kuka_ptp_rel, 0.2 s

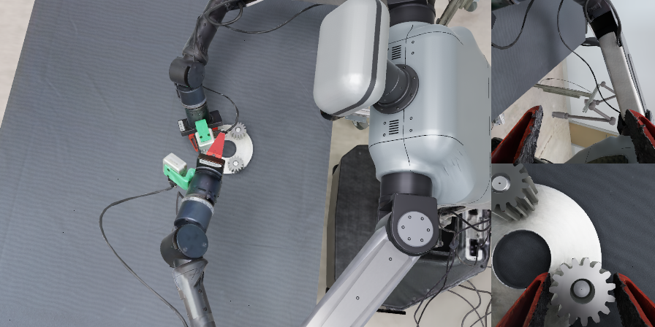R joints 18 159 -91 1 -61 -50, 412 -22 36, -20 46 -87, 92 39 0, 42. L joints -45 123 -57 -54 40 -29, 345 99 368, -14 -92 -37, -9 -36 93, 57. Camera 263 444 1408, 3 -29 -96, -99 -11 0

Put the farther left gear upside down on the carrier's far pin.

R: PTP_REL {A1 -0.17, A2 0.15, A3 -0.42, A4 0.01, A5 0.04, A6 -0.33}
R: GRIP(27.6)
L: GRIP(57.5)
